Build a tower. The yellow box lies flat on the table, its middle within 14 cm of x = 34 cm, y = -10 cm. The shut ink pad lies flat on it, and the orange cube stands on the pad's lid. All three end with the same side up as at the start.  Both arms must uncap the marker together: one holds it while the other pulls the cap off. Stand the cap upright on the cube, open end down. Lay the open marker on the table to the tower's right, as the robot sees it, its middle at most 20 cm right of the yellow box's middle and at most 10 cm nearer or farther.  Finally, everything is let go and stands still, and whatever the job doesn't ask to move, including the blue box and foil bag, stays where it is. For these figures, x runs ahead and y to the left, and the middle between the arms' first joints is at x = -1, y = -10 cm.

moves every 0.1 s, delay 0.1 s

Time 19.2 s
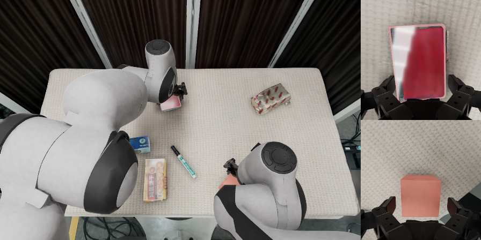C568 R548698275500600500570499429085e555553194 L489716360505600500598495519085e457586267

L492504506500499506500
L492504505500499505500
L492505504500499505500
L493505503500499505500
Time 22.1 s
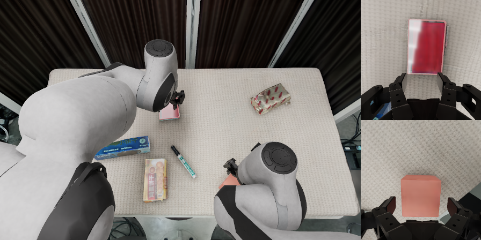C568 R548698275500600500570500429085e555553194 L486694336500600499599501514040e452567248

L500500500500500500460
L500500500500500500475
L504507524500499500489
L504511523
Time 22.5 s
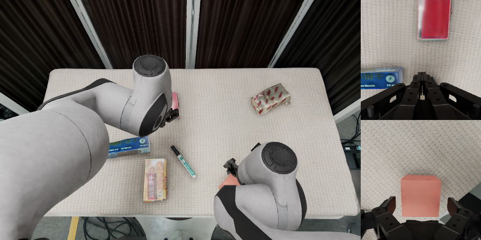C568 R548698275500600500570500429085e555553194 L484688326500600501599500513001e447559235

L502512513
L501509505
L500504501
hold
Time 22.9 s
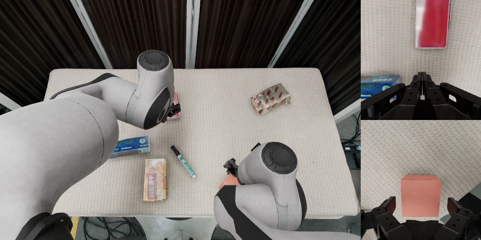C568 R548698275500600500570500429085e555553194 L484691329499600500599501513001e448561239

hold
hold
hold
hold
